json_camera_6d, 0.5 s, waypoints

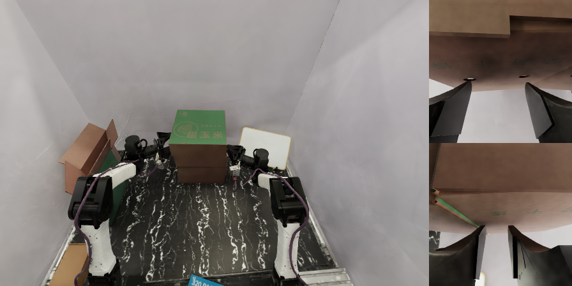R 72 36 921, -91 -30 29, 1 -71 -70, 34. L -211 -9 889, 92 -25 31, -2 76 65, 76. Camera 867, 1 -71 -71
{"right": {"position": [0.072, 0.036, 0.921], "rotation": [-0.417, 0.638, -0.648, 0.007, -0.710, -0.704], "gripper": 0.034}, "left": {"position": [-0.211, -0.009, 0.889], "rotation": [0.395, 0.606, -0.690, -0.019, 0.756, 0.654], "gripper": 0.076}}

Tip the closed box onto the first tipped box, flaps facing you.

{"right": {"position": [0.067, 0.051, 0.938], "rotation": [-0.413, 0.619, -0.669, 0.005, -0.733, -0.681], "gripper": 0.036}, "left": {"position": [-0.209, -0.015, 0.875], "rotation": [0.398, 0.621, -0.675, -0.018, 0.741, 0.671], "gripper": 0.077}}
